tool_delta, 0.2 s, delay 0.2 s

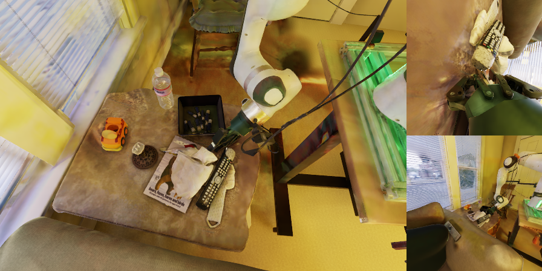R 38 692 300, -68 63 -38, -55 -78 -31, 38. Camera 721, 0 89 45, 100 0 0

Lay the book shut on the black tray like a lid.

R499515516500500500501
